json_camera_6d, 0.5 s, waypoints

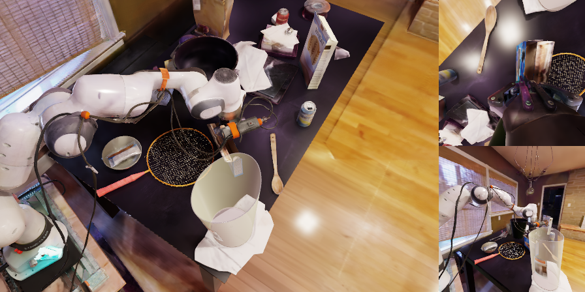R 47 -37 1210, 9 51 86, -93 36 -12, 9. Camera 1174, 0 -53 -85
{"arm": {"position": [0.047, -0.037, 1.210], "rotation": [0.364, 0.785, -0.500, -0.927, 0.355, -0.118], "gripper": 0.009}}

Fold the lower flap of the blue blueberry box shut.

{"arm": {"position": [0.047, -0.047, 1.205], "rotation": [0.372, 0.787, -0.493, -0.923, 0.370, -0.106], "gripper": 0.010}}
